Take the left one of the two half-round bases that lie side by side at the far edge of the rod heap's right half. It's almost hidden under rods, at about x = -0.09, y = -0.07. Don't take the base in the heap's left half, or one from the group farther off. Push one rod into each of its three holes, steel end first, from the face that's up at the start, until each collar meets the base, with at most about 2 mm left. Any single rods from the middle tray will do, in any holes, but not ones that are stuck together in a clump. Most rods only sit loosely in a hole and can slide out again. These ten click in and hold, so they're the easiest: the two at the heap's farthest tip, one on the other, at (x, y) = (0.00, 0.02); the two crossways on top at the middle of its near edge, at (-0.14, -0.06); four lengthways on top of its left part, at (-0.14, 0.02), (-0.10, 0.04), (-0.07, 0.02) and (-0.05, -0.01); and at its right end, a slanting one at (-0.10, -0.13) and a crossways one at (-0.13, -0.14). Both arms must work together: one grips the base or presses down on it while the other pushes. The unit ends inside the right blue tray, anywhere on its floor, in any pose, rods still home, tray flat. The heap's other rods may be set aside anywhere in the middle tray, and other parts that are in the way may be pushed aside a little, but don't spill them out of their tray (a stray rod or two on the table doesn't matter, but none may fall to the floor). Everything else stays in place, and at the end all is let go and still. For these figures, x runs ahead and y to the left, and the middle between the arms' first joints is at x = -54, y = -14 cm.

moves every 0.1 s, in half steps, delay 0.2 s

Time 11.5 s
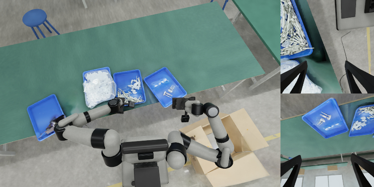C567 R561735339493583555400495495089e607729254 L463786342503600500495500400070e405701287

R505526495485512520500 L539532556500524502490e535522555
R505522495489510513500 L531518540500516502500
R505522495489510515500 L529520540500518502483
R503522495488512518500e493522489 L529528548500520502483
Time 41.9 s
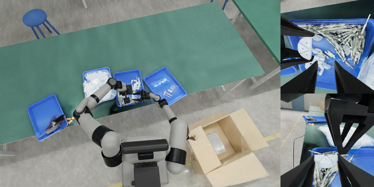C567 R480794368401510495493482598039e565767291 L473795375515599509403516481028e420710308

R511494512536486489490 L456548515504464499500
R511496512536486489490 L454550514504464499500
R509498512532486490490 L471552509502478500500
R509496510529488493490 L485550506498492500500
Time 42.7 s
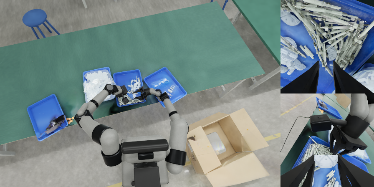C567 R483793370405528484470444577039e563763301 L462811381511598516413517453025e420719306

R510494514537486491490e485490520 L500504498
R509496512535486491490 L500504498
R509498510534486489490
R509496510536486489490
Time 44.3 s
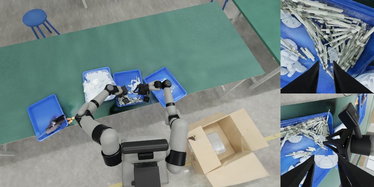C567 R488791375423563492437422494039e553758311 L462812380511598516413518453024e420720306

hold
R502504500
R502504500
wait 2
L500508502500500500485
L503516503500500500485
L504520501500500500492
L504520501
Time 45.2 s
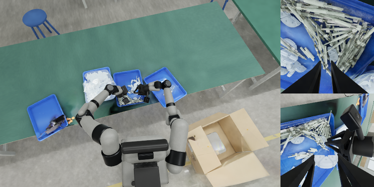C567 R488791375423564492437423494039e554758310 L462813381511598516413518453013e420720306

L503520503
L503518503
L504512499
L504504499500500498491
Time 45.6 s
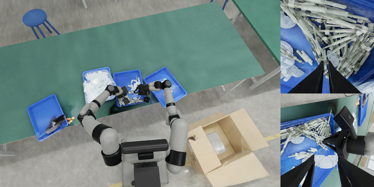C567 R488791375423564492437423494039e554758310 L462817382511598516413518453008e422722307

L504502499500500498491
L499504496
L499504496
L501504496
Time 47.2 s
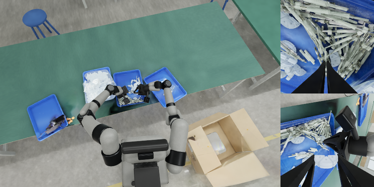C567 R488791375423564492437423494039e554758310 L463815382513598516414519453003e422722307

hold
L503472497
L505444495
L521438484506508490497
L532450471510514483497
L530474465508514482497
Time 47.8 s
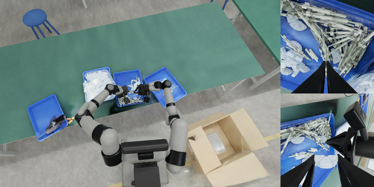C567 R488791375423564492437423494039e554758310 L465808380514598516413520455003e419718305

L531480461506514482497
L542474461509516479497
L541478459507516480497
L540478461506516482497
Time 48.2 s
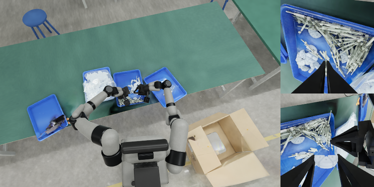C567 R488791375423564492437423494039e554758310 L472801374528594520412533465003e414714301

L541474457507518480497
L542478456505516480497
L537480460506514482497
L534482462506514482497
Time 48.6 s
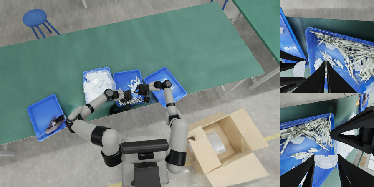C567 R488791375423564492437423494039e554758310 L481795366542588520414546477003e411712297

L536484462506514482497
L524490473505510486497
L523502484502508491497
L523510494500506494497
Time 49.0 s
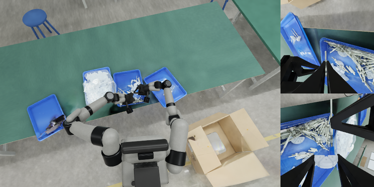C567 R488791375423564492437423494039e554758310 L487791359554582520419557487003e409711294

L526512496500504494497
L526510497502504493497
L515508500
L510506506
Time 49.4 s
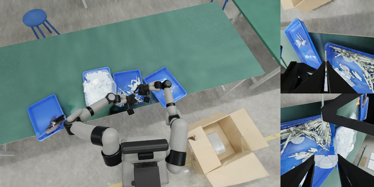C567 R488791375423564492437423494039e554758310 L491791357558580518420560491003e409713295

L505504511
L503502512
L503500514
L503500514
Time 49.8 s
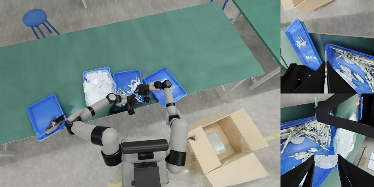C567 R488791375423564492437423494039e554758310 L492792357558579518421560491003e410714295

L504500509
L505500505
L505498505
L505498503
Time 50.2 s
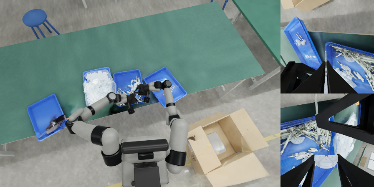C567 R488791375423564492437423494039e554758310 L492793359558580518420560491003e411714296

L504500501
hold
hold
hold
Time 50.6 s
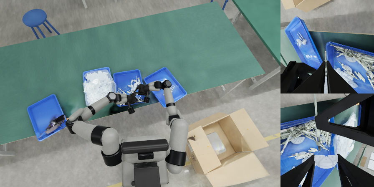C567 R488791375423564492437423494039e554758310 L492792359559579518421561491003e411714296

hold
L497500505
L496500509
L497500511
L501500510502500500497
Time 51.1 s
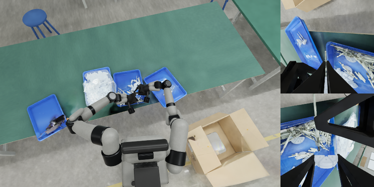C567 R488791375423564492437423494039e554758310 L492792360559579518421561491003e411715296

L500500506
hold
hold
hold
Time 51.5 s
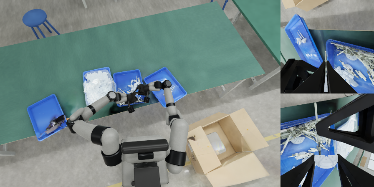C567 R488791375423564492437423494039e554758310 L492792362559579519421561492003e411715297

hold
L501500504
L500498506
L501498510
L501500512
L500500515
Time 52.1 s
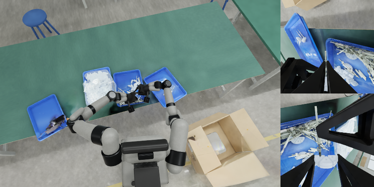C567 R488791375423564492437423494039e554758310 L492793362559578519421561492003e412715297

L499498511
L497496511
L498496515
L497496519
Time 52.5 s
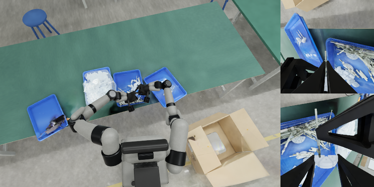C567 R488792375424564493436423494039e554758310 L492793363559579518421561492003e413716299

L497496519
R497498497 L495496520
L492496518502494501497
R497498497 L492496517504494501497
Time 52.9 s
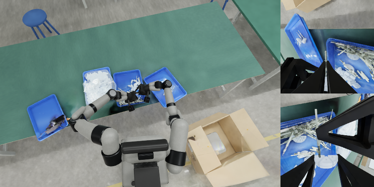C567 R489792376424564493436424495039e554758310 L493793364560579516421561492003e413717299

R497498497 L492496517504494501497
R497498497 L492496517505496503497
R495498497 L492494517505496503497
R497498497 L492494517
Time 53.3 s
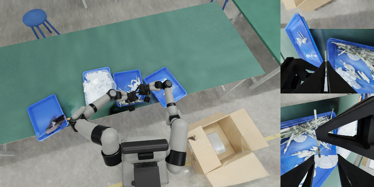C567 R489792376424565494436424495039e554758310 L493793364560578516422562492003e414717299

R497498497 L492494517
R497500497 L492494517
R497500497 L491494515
R497500497 L491496515
R497500497 L493494514
L494496510
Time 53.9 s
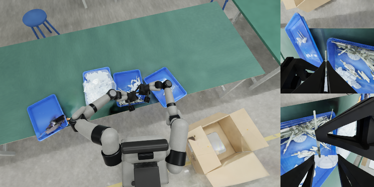C567 R489792375424564493436423495039e554758310 L493793365560578517422562492003e414717299

L494496508
L496496507
L496496507
L496496507
L496496507
L498496507
L498496507
L498496507
L497498505
L497496505
L497496505
L498498507
L498498507
L498498507
L498498507
L499498502500498500514
L498498500500498500506
L499498496500500500512
R505502503 L502502485498502500506
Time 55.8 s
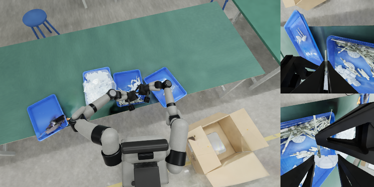C567 R488792375423564493436423494039e554758310 L492793366559578520422562492008e413716299

R503502503 L486484479498502499505
R503500503 L472462472
R503500505 L452484483489502513500
R503500505 L445514495484502525500
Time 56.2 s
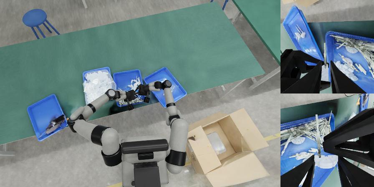C567 R488792375423564492436423494039e554759310 L489790367558578522421561491015e412714298

R501498504 L448536505481500532500
R501498504 L453540508481500530500
L477528500486502518500
L478526502486502518500
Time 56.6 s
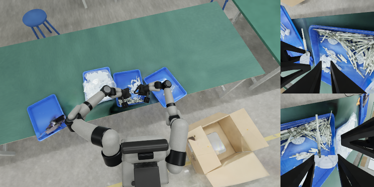C567 R488792375423564492436423494039e554759310 L476792369542589517412545485015e412709299

L464536505482502525500
L474528504486502518500
L480526503486502518506
L466534505483502523506
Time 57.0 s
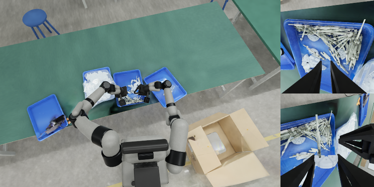C567 R488792375423564493436423495039e554759310 L467797373527596511406528480015e416710304

L476528504486502518500
L484526500487504516500
L484528500486504518500
L482528503488504518500
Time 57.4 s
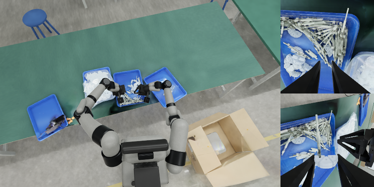C567 R488792375423564493436423495039e554759310 L459802376513599504404514476020e422712309

L495522497491504513500
L506524490493504506500
L509526487494504500500
L507526488495504497500
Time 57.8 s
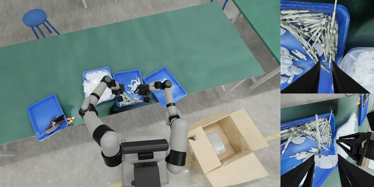C567 R488792375423564493436423495039e554759310 L454805379502600500403502475020e427714313

L510528481493506498500
L513526480493506498500
L516522483495504497500
L514520484495504495500
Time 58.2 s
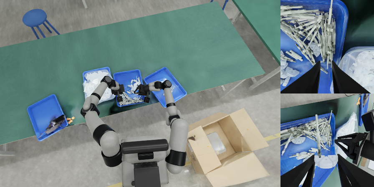C567 R488792375423564493436423495039e554759310 L453808380500600499403500476020e428715314

L512522482495504497500
L512520482495504497500
L516518481495504497500
L516514481495504497500
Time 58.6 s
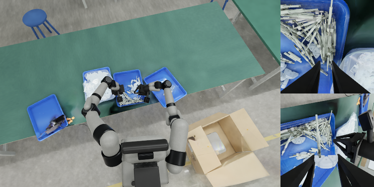C567 R488792375423564493436423495039e554759310 L453810380500600499403500476020e429716314

L516512483495504497500
L513512484495504497500
L514512484495504497500
L514508488495504497500
